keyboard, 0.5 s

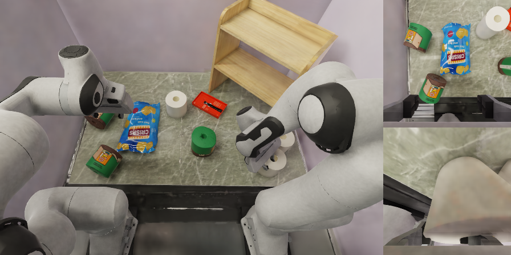R 362 857 328, 50 70 -51, 71 0 70, 33. L -288 636 426, -2 100 -1, 100 2 -2, 78. Camera 952, 2 86 51, 100 -3 0

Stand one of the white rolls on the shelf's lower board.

R> d1 r16 x6
